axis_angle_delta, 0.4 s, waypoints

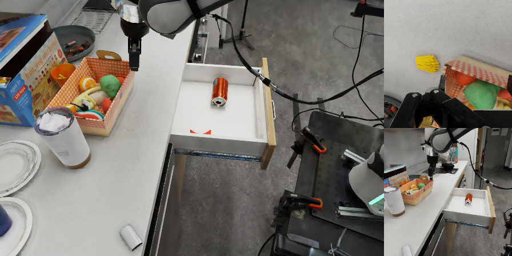R 761 9 339, 25 -10 -96, -46 86 -21, 80. Camera 341 538 809, 26 -58 -77, -91 -40 0

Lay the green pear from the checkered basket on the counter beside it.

position: 4.5 5.7 2.7; rotation: 0.62 -0.18 -0.76 18.7; gripper: 7.9
